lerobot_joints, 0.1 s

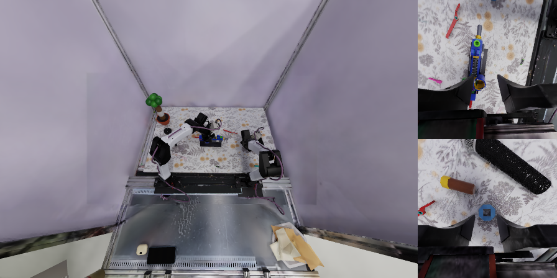R joints 7 85 41 -20 32 50, 303 -335 35, 44 -48 -76, -76 -65 -3, 59. L joints -37 105 90 -42 30 33, 309 -15 154, 6 -68 -73, -99 -16 7, 60. Camera -175 -4 972, 50 0 -87, 1 -100 0
{"right_j1.pos": 7.2, "right_j2.pos": 85.0, "right_j3.pos": 40.8, "right_j4.pos": -20.2, "right_j5.pos": 32.0, "right_j6.pos": 49.9, "right_grip.pos": 67, "left_j1.pos": -37.5, "left_j2.pos": 105.4, "left_j3.pos": 90.0, "left_j4.pos": -42.5, "left_j5.pos": 30.5, "left_j6.pos": 32.7, "left_grip.pos": 69}

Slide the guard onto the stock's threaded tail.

{"right_j1.pos": 8.2, "right_j2.pos": 85.5, "right_j3.pos": 39.0, "right_j4.pos": -16.6, "right_j5.pos": 34.6, "right_j6.pos": 49.0, "right_grip.pos": 73, "left_j1.pos": -37.5, "left_j2.pos": 105.4, "left_j3.pos": 90.0, "left_j4.pos": -42.5, "left_j5.pos": 30.5, "left_j6.pos": 32.7, "left_grip.pos": 69}
